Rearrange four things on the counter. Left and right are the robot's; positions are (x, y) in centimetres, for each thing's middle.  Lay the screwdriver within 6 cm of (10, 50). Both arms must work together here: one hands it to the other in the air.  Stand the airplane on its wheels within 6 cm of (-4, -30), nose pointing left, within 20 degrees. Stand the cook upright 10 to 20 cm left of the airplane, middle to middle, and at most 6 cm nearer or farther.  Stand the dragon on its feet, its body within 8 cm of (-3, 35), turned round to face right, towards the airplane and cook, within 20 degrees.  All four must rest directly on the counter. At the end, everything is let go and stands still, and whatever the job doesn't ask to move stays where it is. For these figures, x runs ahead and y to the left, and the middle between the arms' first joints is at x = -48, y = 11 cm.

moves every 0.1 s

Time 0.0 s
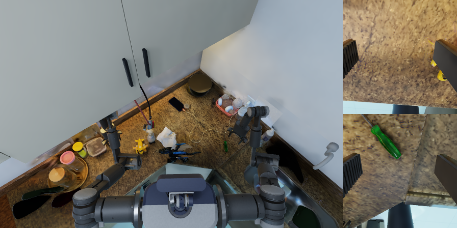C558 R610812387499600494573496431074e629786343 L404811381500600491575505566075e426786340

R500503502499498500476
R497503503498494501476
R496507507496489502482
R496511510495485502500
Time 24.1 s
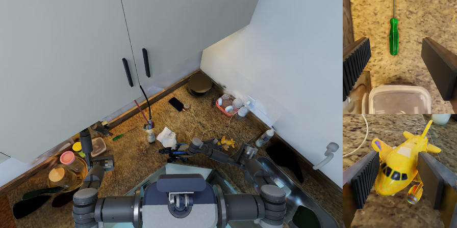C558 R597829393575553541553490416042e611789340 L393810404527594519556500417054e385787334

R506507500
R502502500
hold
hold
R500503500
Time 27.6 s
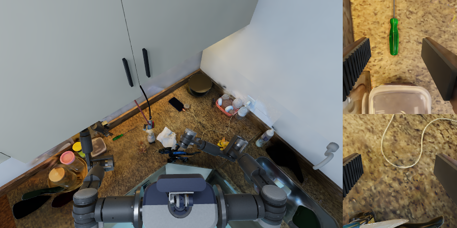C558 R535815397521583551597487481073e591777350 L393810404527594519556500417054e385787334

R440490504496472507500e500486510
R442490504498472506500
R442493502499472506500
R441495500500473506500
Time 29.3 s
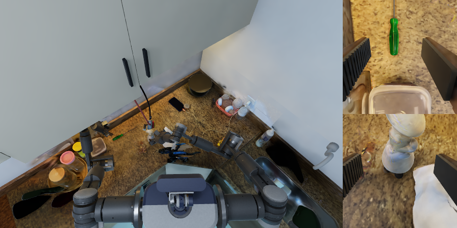C558 R469816398457580542570500571073e583771352 L393810404527594519556500417054e385787334

R495508504
R491517508
R487524512
R489523510
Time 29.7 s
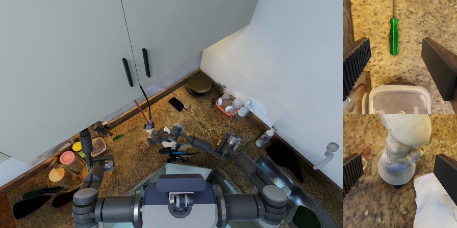C558 R465822402457579543570500571073e580771350 L393810404527594519556500417054e385787334

R491518507
R493513505
R495510504
R498505502
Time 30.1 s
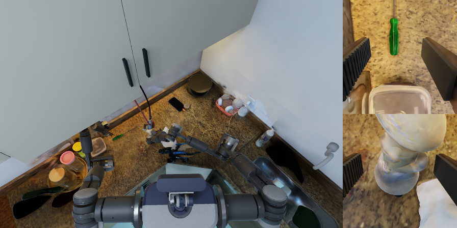C558 R462828405457580543570500571073e577772349 L393810404527594519556500417054e385787334

Re501496503
Re502496503
hold
hold
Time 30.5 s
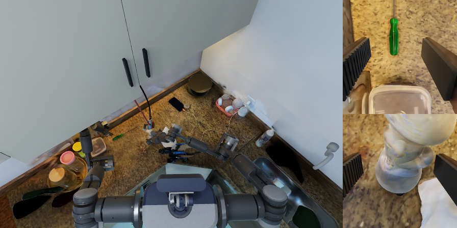C558 R462829404457580542570499572073e577772349 L393810404527594519556500417054e385787334

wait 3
R500500500500500500495
R500500500500500500495
R500500500500500500495
R500500500500500500492
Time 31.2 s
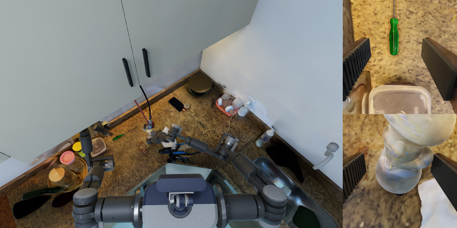C558 R462829404457580542570499572067e577772349 L393810404527594519556500417054e385787334

R500500500500500500492
R500500500500500500492
R500500500500500500492
R500500500500500500492
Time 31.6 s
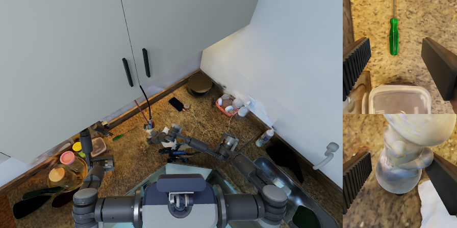C558 R462829404457580542570499572056e577772349 L393810404527594519556500417054e385787334

R500500500500500500492
R499499500500500500492
R500500500500500500492
R500500500500500500495
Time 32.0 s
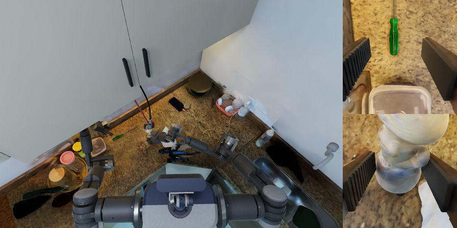C558 R462828404457580542570500571050e577772349 L393810404527594519556500417054e385787334

R500500500500500500492
R500500500500500500495
R500500500500500500495
R500500500500500500506
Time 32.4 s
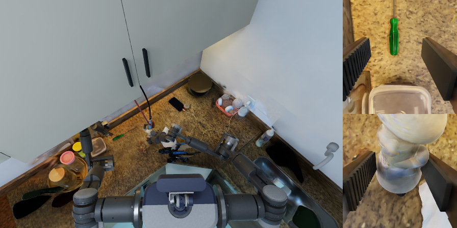C558 R462828404457580542570500571049e578771349 L393810404527594519556500417054e385787334

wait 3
R501495499
R502489498499499501500
R508480493499495502500
R517475490499492502500
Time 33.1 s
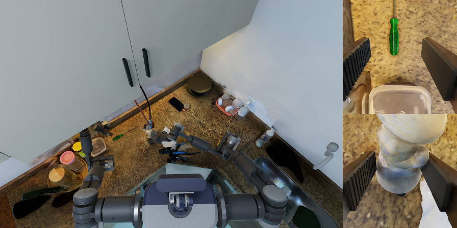C558 R464823400454580538566502575049e583771351 L393810404527594519556500417054e385787334

R532474488498487502500
R544475487498482502500
R558481497500482501500
R565487503501482500500
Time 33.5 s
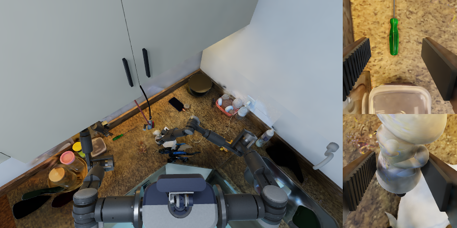C558 R481814395443579522542505591049e605769355 L393810404527594519556500417054e385787334

R570494510502484499500
R570499514503486498500
R569503512503487498500
R569505509502488498500
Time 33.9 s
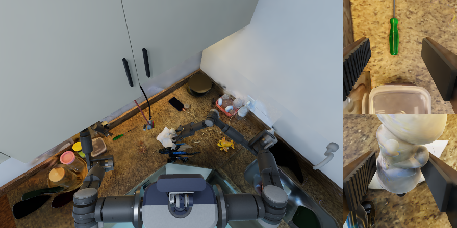C558 R508813398441580512519500598049e629767354 L393810404527594519556500417054e385787334

R567507504501489499500e544504483
R564508501500489500500e539506480
R563509495499488500500
R565509493499487500500
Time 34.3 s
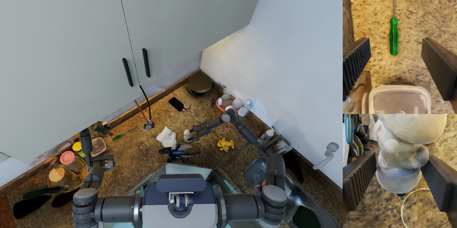C558 R534816397440580500498499600049e645768347 L393810404527594519556500417054e385787334

R565510490499486500500
R565511489499485500500
R555513490499487500500e518502486
R544514492499490499500e511504489
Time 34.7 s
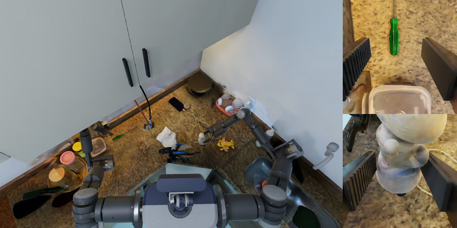C558 R558820393442580486476499597049e656766342 L393810404527594519556500417054e385787334

R524514495499494500500
R511513498
R504507499
R501503500
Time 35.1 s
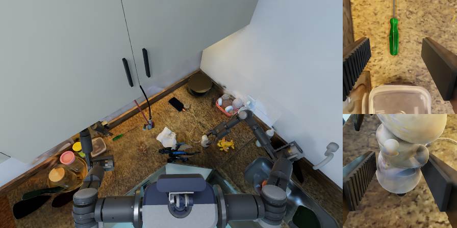C558 R563824391442580483472500596049e657768340 L393810404527594519556500417054e385787334

R500500500
hold
hold
R500505501
R500509501
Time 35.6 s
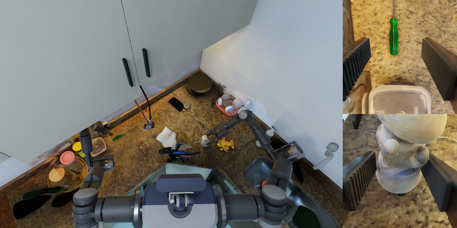C558 R563825392442580484472500596049e657768340 L393810404527594519556500417054e385787334

R500511499
R500511499
R500506499
hold
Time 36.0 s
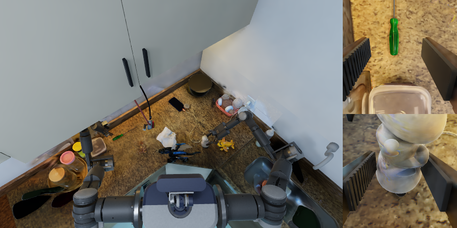C558 R563828392442580484473500596049e657769339 L393810404527594519556500417054e385787334

hold
hold
R500500500500500500521
R500500500500500500521
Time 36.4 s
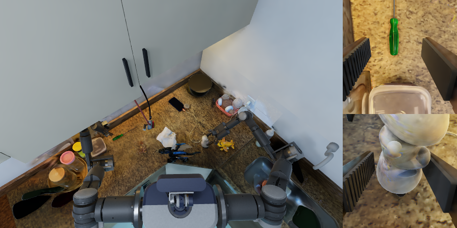C558 R563828392442580484473500596058e657769339 L393810404527594519556500417054e385787334

R500500500500500500517
R500500500500500500506
hold
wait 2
R503496501
